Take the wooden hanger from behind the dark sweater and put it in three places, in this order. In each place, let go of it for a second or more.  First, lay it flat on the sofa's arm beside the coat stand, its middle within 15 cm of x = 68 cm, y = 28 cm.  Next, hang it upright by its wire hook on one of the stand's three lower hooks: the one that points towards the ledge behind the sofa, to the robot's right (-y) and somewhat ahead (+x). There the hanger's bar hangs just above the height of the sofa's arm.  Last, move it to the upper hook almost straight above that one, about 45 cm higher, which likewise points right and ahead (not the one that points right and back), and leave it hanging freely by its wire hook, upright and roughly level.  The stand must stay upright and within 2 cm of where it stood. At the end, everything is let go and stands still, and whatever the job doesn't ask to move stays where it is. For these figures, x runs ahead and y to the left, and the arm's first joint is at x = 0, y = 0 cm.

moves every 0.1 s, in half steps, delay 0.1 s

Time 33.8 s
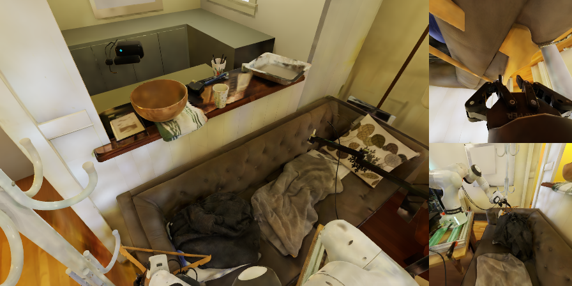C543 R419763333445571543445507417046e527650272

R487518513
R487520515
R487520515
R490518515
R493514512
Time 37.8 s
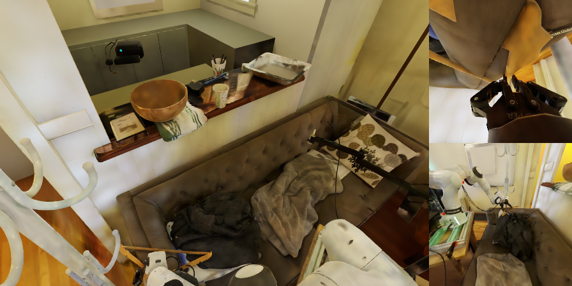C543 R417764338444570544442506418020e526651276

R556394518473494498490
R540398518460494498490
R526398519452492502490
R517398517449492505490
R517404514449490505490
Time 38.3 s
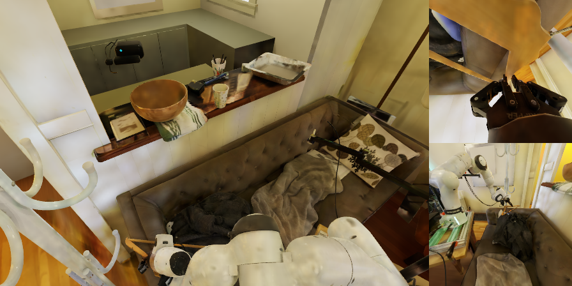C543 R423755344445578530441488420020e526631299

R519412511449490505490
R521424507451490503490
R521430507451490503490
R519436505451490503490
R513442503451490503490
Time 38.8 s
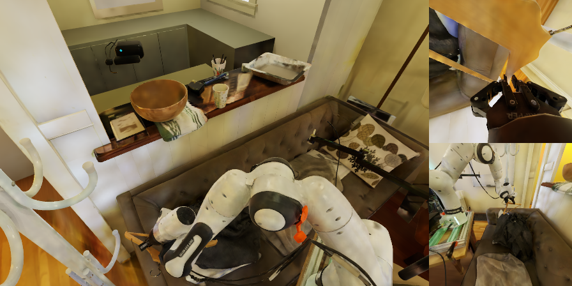C543 R423743351441581501442459430020e539621338

R503452500451492506490
R487464494451492506490
R471474489450492508490
R455482486448492509490
R443486484448492509490
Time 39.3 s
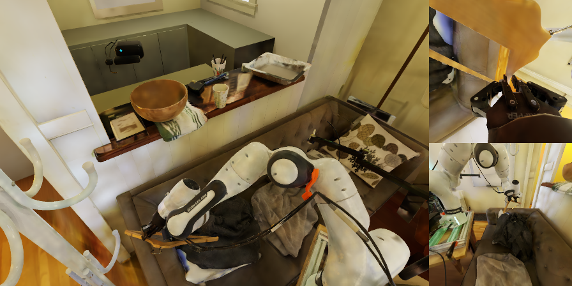C543 R423735355440575473443436448020e555626363

R436490483448494509490
R430492484447496508490
R429490483445496509490
R429488483445496509490
R430486481445496509490
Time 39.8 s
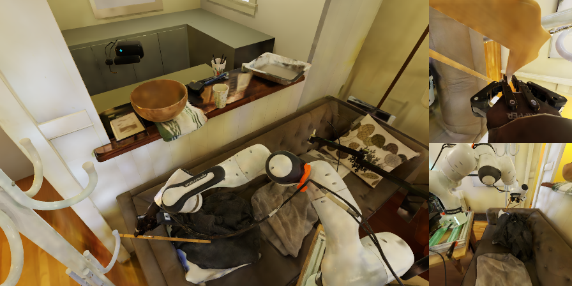C543 R415733356438560450446421473020e558644372

R430486481445496509490
R433490468452496507490
R435496454458496507490
R444502423472496505490
R454504399481494505490
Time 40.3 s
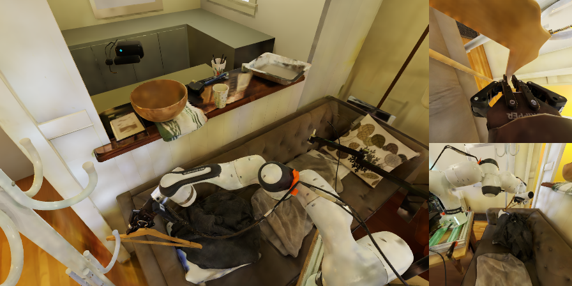C543 R405732355435537433449414502020e554661371

R465504383490494502490
R474502385496494502490e465484473
R480500395e469474477
R491500420
R499506432507496498490
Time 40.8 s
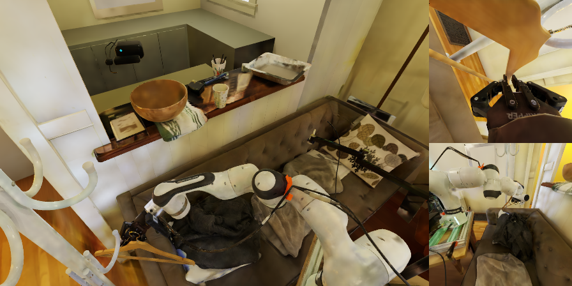C543 R400732341435530430451413508020e550666368

R504506439508496496490
R506506440508494496490
R505504437508494496490
R504502441508494496490e483458486
R503502443508496496490e482458485
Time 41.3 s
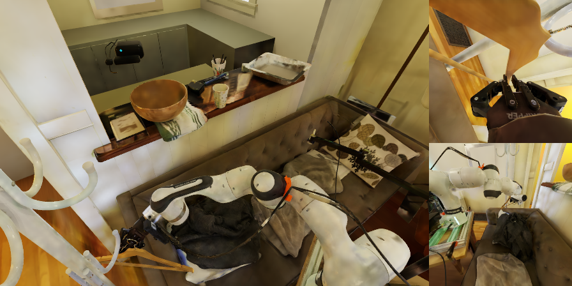C543 R399734335434529430452413509020e549666367

R505502444511494496490
R508504447512494495490
R510504451512494495490
R512506458512494495490
R512504463511494493490
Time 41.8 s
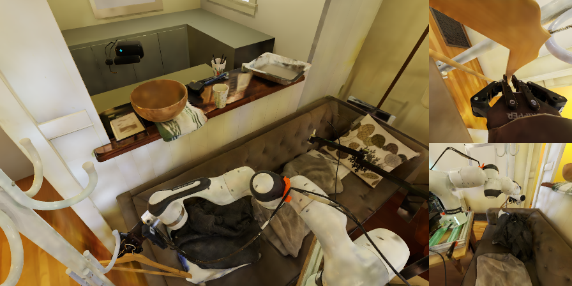C543 R398733331434528431452413510020e547665366

R511504468509494495490
R511504468509494495490
R511504468511494493490
R511504468511494493490
R507500472511494496490
R504494483510496498490
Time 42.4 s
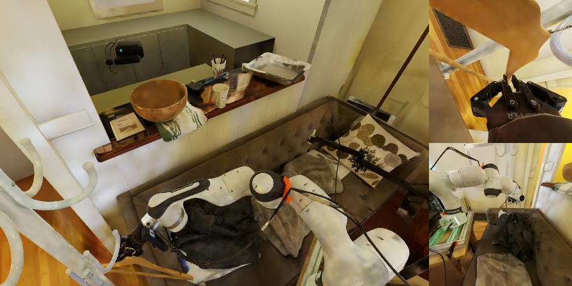C543 R400735327436531430451413507020e547663365

R501490496506498499490
R502492501
R502498504
hold
hold
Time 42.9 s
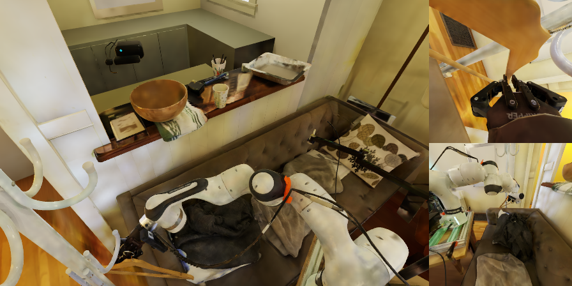C543 R400734327436534431450414503020e546660364

hold
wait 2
R476494498504502498490
R454490499510502498490
R439488499511502496490
R430490499512504495490
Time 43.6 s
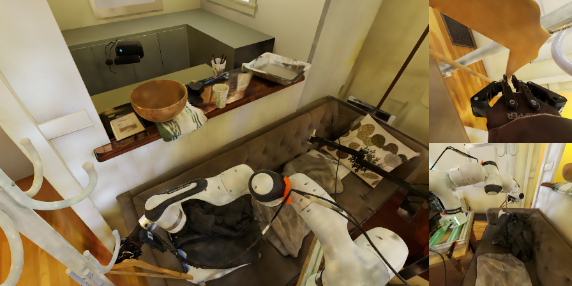C543 R398733327436534431450413503020e545660363

R435498500511502493490
R441504506508500494490
R457518508507500495490
R470530511
R481542510
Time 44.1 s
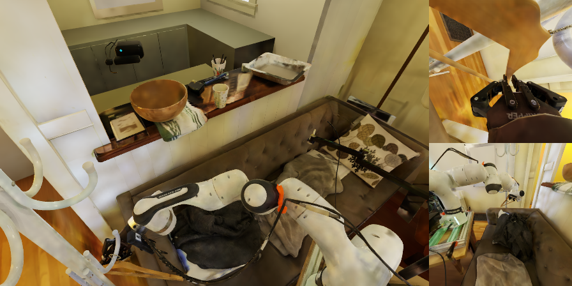C543 R389732326435538434449414500020e538660356

R488550508
R488550505e477536465
R486546504e477534462
R483538502
R482522500
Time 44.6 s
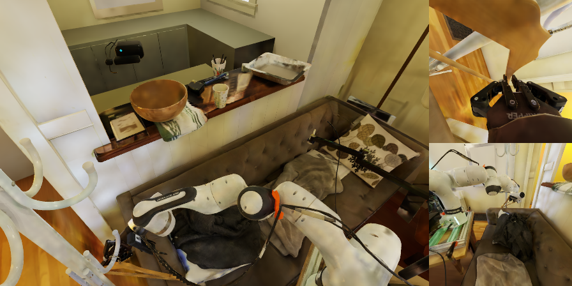C543 R388738327436540434448415500020e536664353

R484522500
R486524501
R487528503
R489530501
R490526500
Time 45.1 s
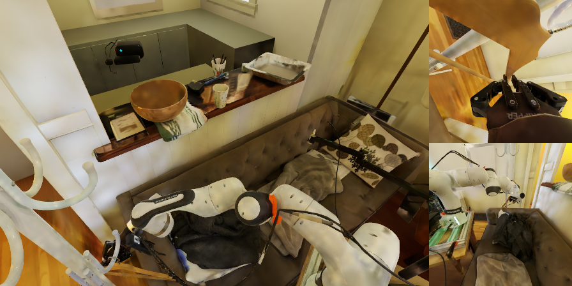C543 R387740327436540434448415499020e534666350

R492522501e485518474
R493516499e488514477
R494514501
R496508499
R496506499
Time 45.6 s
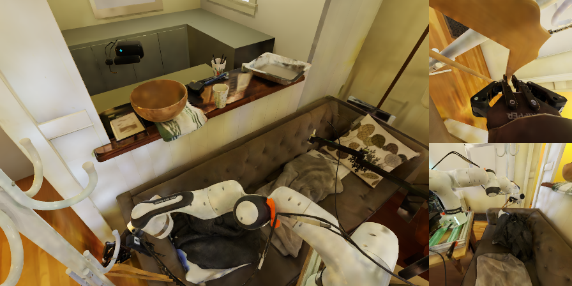C543 R386742327436539434448415500020e533668348

R497508500
R497508500
R498506499
R500506500
R500504500
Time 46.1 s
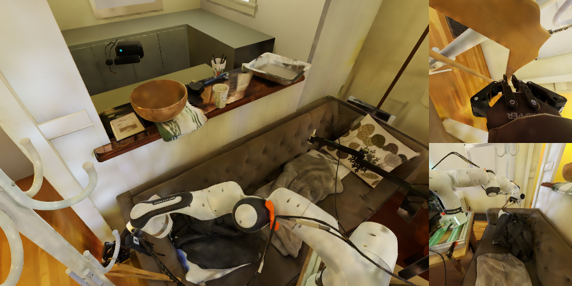C543 R385743327437540434448415499020e532668347

hold
hold
hold
hold
hold
R500498500500500500538
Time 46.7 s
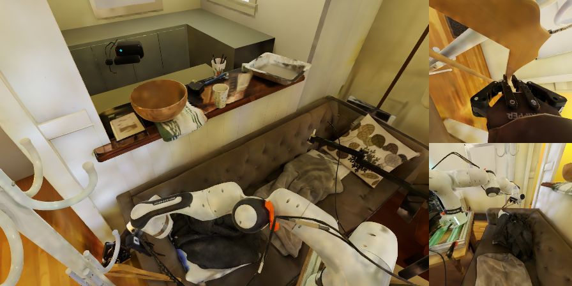C543 R385744327436540434448415499020e532669346

R500498500500500500538
R500498500500500500537
R501498498500500500529
R501500498500500500520
R501500498500500500511
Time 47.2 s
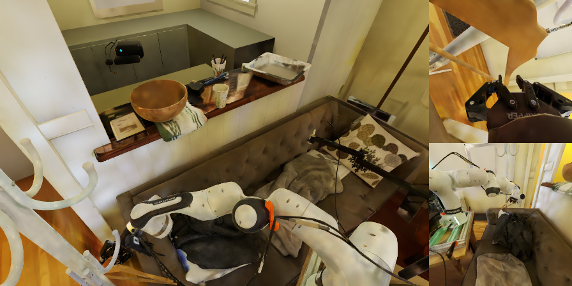C543 R385743327436539434448415499055e532669346

hold
hold
hold
hold
hold
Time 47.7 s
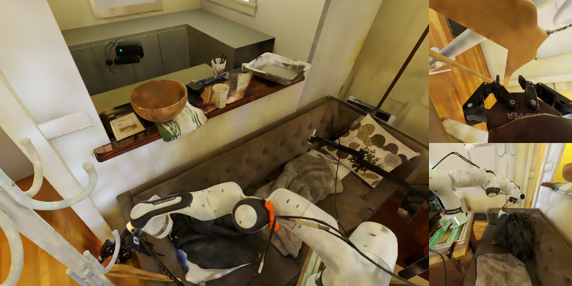C543 R385743327436539434448415499057e532669346

hold
hold
hold
hold
hold
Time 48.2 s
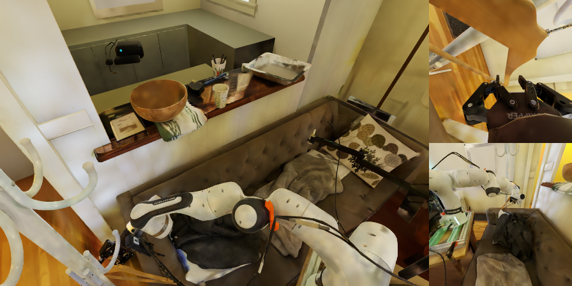C543 R385743327436539434448415499057e532669346

hold
hold
hold
hold
R517490520
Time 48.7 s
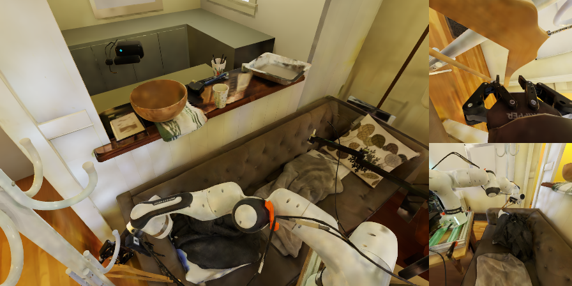C543 R385743327436539434448415499057e533668348

R535480537
R550470552
R562460560
R572462552492506494500
R576468540485514490500
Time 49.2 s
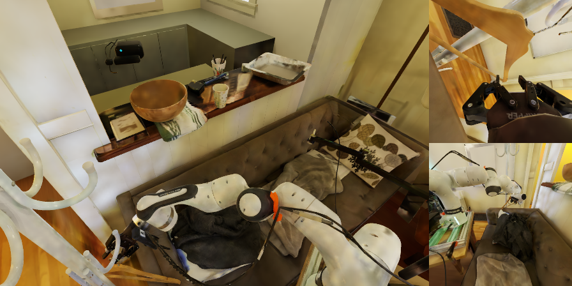C543 R392739337435538434449414501057e538664356

R580480525477522484500
R585488516471528481500
R588490513468530479500
R589488514467530478500e578450559
R590486517467530478500
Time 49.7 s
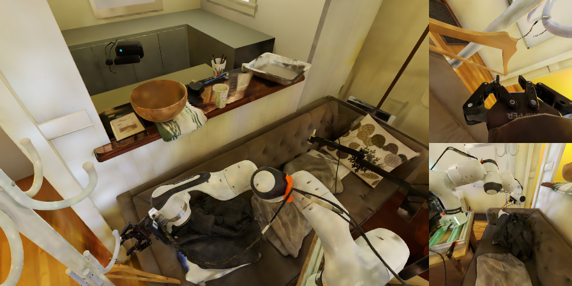C543 R404737343426532441444422528057e551657368

R587486520467532478500
R580484520471530479500
R570486516474526481500
R559486513477522484500
R538488508485514490500
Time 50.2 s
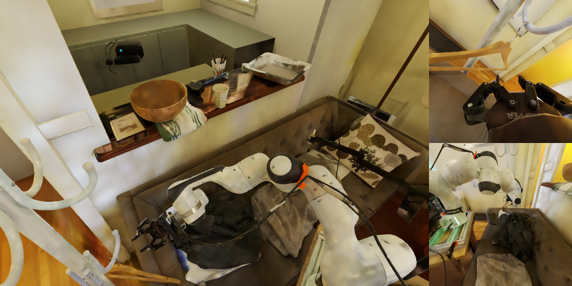C543 R417736347419530449444435551057e563654377

R528490507488512493500
R521492509488512493500
R516492508489512494500
R514492511489512494500
R513492513488512495500
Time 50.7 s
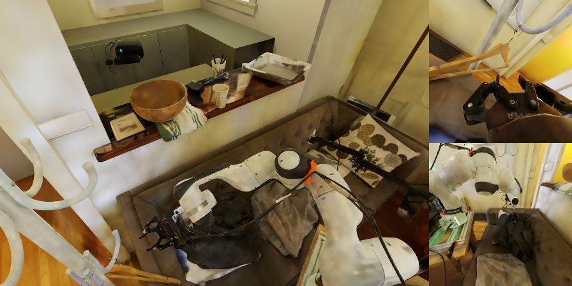C543 R423736348417531453444443560057e570654380

R513492513488512495500
R511492515490512497500
R505494512491508498500
R498494509494506501500
R494496508
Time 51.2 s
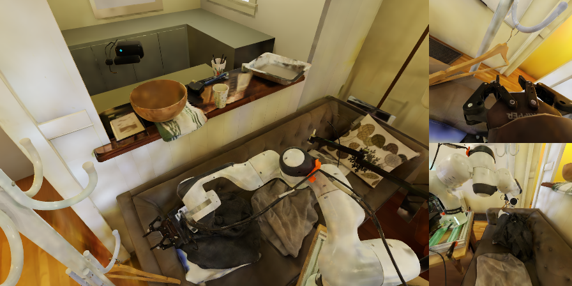C543 R427735349416531456446448566057e574654381

R491494508e494498498
R489496507e493496496
R490494510
R490494510
R490496510
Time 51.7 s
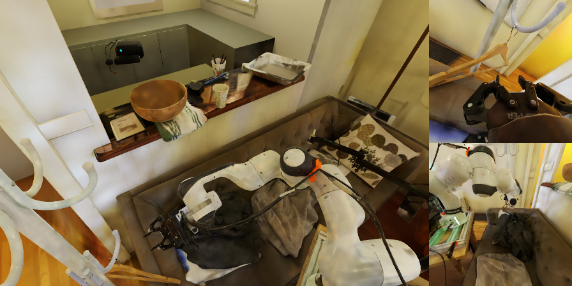C543 R427735349415531456447448567057e574655381

R491498508
R493500502
R496500499
R497502497
hold
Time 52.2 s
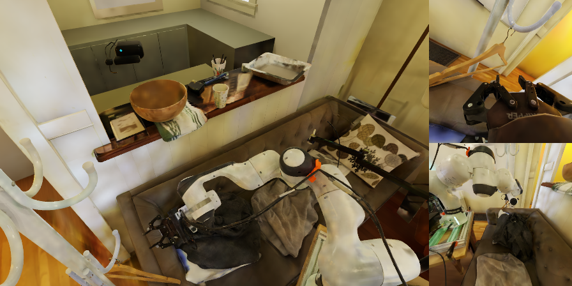C543 R426734350415530457448448568057e574654381

R501504498
R503504500
R504504501
R504502501
hold
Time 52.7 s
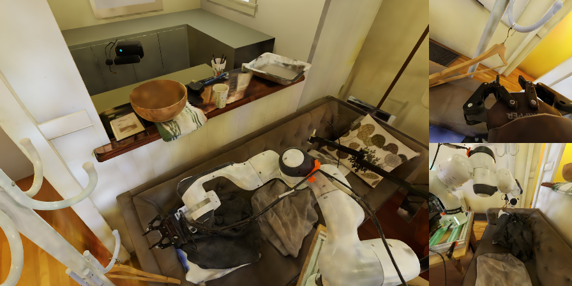C543 R425735350415530457448448568057e573654381

hold
hold
hold
hold
hold
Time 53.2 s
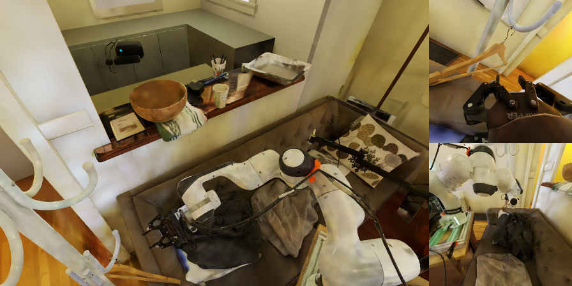C543 R426734350415530457448448567057e573654381

hold
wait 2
R518500494494506485519
R533500491490514471518
R549500488486522460515
R555492481485528459507
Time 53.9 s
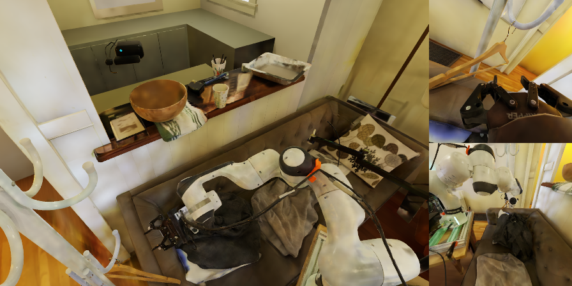C543 R429736349416537460446456572076e574655381

R560488472481534463500
R562488466479538472500e574704514
R559492458472546487500e582712511
R554492457464554499500e577682504
R545480452460556508500e568634499
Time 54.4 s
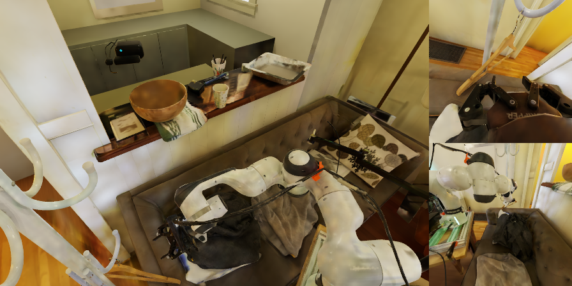C543 R439739342422555470449472581075e577664382

R539464449457552514500
R537458453460546516500
R526454469470534514500
R517456483474528515500e523530498
R507456501479524513500e520522498
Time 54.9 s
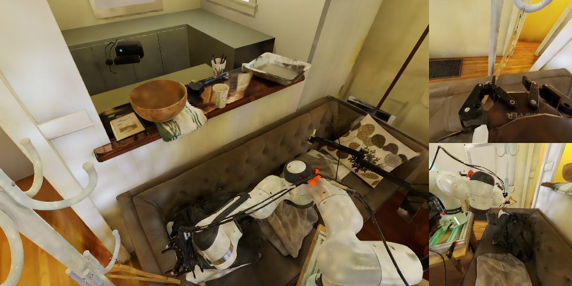C543 R447741329415549478469488594075e583678382

R502458507481522513500
R502462507484520513500
R500460510486520514500
R498460509487520515500
R499462507487520515500
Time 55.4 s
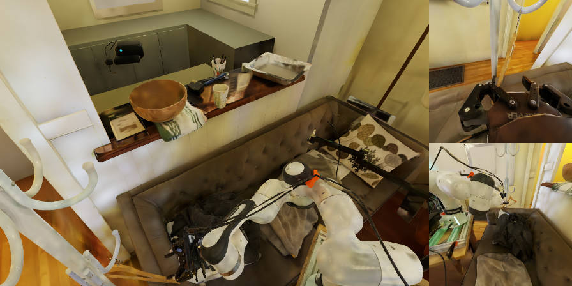C543 R449741326414546480475495597075e584680382

R496460507487518515500
R491460511490516512500e503514497
R487458515493514512500e503512497
R485458518495512512500
R482458519495512512500
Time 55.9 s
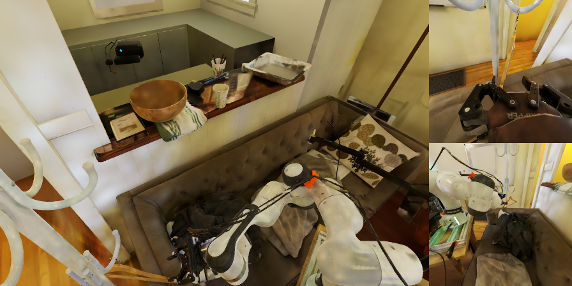C543 R451741325412544481478500598075e584681382

R485458518498512512500
R485458518498510512500
R486464514498508509500
R488474508498506506500
R492482506499504504500
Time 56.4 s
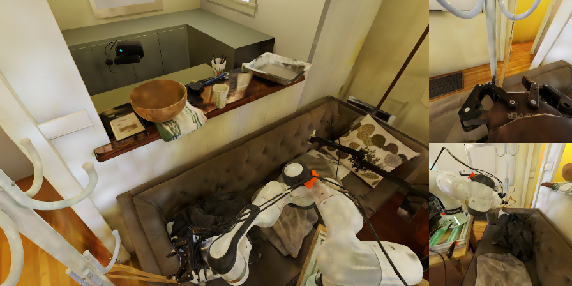C543 R450738326410541484482500598075e584681382

R495490503
hold
hold
hold
hold
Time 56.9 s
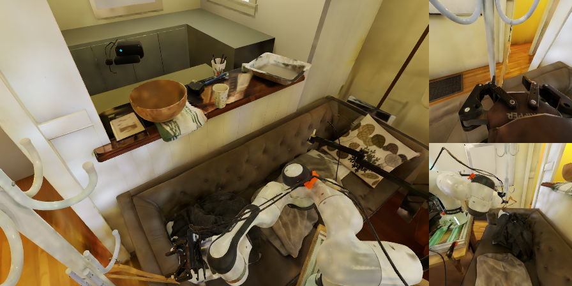C543 R449736327409539485483500599075e583682381

hold
R499502504
R479510501
R460520498
R443528494
R431534487e427496478
R443528487e433482484
R445528488
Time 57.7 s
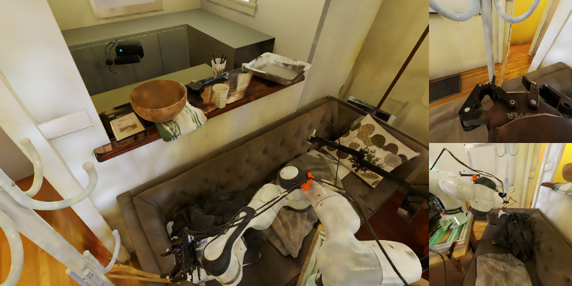C543 R443738327409539486484499599075e579683380

R452530492
R464528496
R466528498e449460489
R470524496e449456489
R474524494
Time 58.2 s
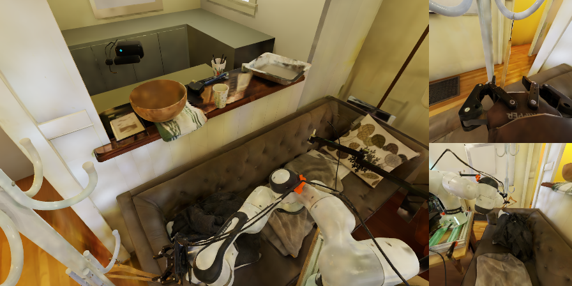C543 R435741325408538486485500599075e571683377

R480520496501496496500
R481516497501496496500
R483516499501496496500e454440493
R483518499501496496500e451434490
R481520497502494494500
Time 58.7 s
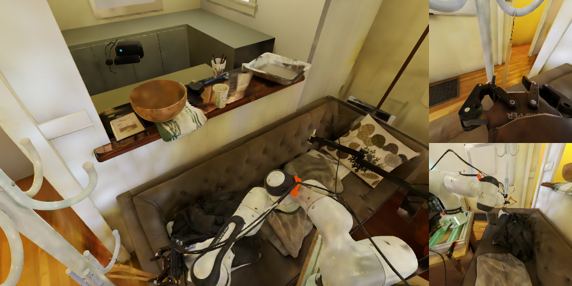C543 R432743324408537486486501599075e566681375

R483514499502494494500
R487508503502496494500
R493508502502496494500e473452495
R497510503502496494500e477456496
R499512502502496494500
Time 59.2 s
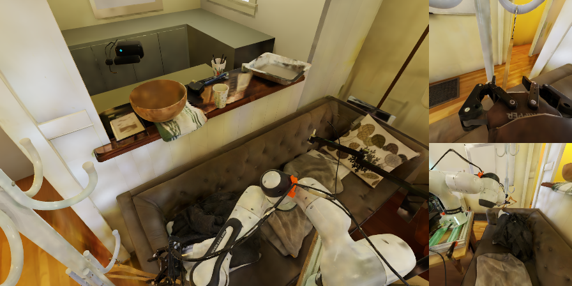C543 R430743324408537486485501599075e562677374

R499510502501496496500
R499508502
hold
hold
hold
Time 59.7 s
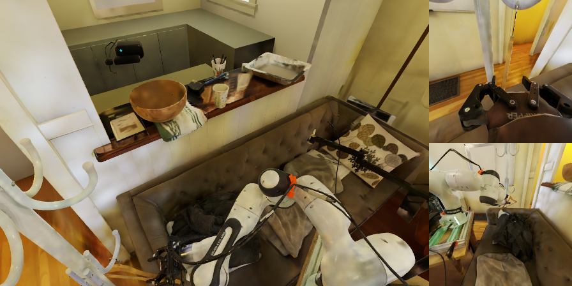C543 R429745325409539485484500599075e560673374

hold
R501502496
hold
hold
R502500501500500500460
R501500506500500500460
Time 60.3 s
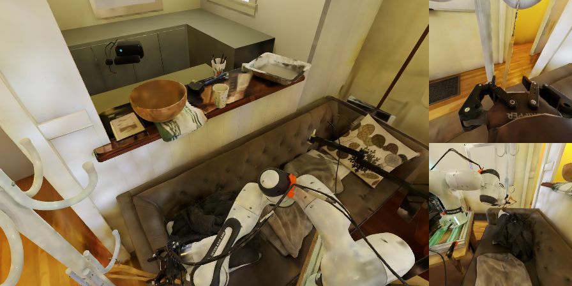C543 R430745324409539485483500599074e559672374

R501500508500500500460
R498500512500500500460e493482499
R499500514500500500460e491478498
R500500516500500500460
R499498514501500498464
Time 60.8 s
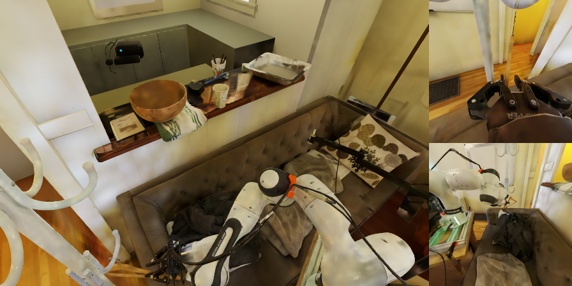C543 R430745325409539485483501599031e559672374

R497496513501500498474
R495496509501500498483
R498498506502500501487e490482497
R497498503500500500488e490484497
R497498503500500500488
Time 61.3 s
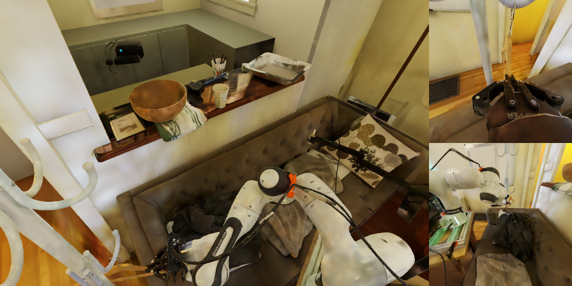C543 R429745327409539484483501599012e559669374

R497498503
R497498503
R497498503
hold
hold
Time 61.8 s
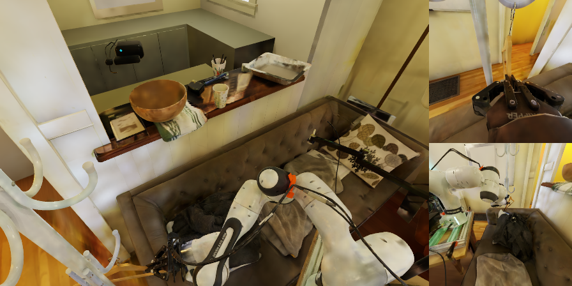C543 R429745327409539484483500599012e558668373

hold
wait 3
R506490502
R510478503
R516468503
R520460501
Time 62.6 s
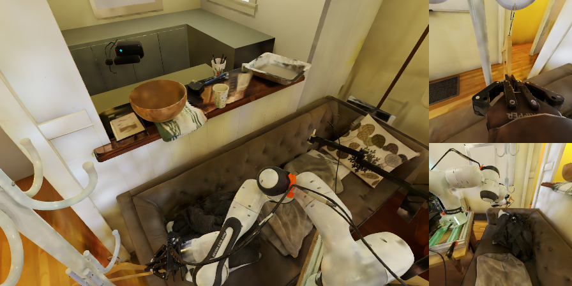C543 R429744328409539485483500599012e558667373

R524456499
R528452500
R530450501
R531446500
R550452502
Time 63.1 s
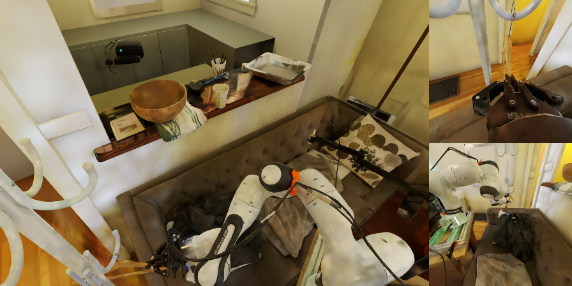C543 R431739329410540484483500599012e559661375

R569460505
R575468523
R576476537500500500490
R555478562
R536480576504496501490
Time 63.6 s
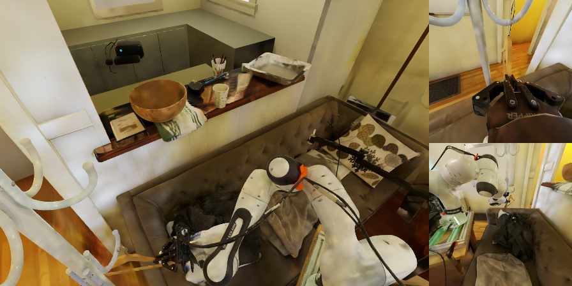C543 R440735335410540486485501599012e567656379

R518484582506494499490
R510484560504494501490
R501476561504494501490e556496518
R493468562503494503490
R489462564503494503490
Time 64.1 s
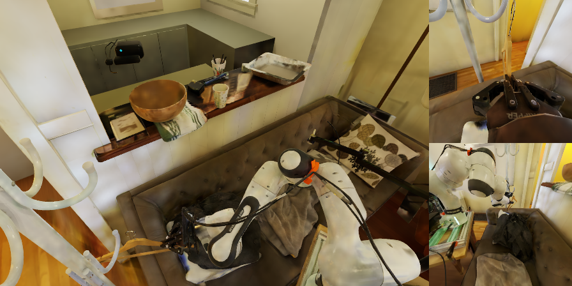C543 R443736349411543486484500599012e577654382

R486432561505494504490
R483406551505494504490
R481370529505492504490
R483346512503492503490
R486336501502492501490
